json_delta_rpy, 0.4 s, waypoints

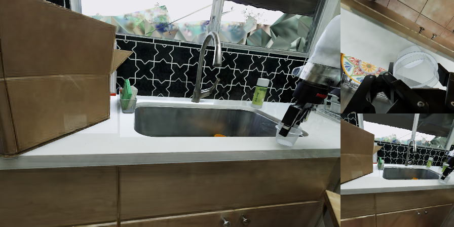R 118 351 295, 5 13 -99, -93 35 0, 75. Camera -517 424 489, 81 49 -32, 54 -83 10

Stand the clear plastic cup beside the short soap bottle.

{"arm": {"position": {"x": 85.1, "y": -33.1, "z": 44.4}, "rotation": {"roll": 0.0, "pitch": -0.2, "yaw": -9.5}, "grip": 0.39}}
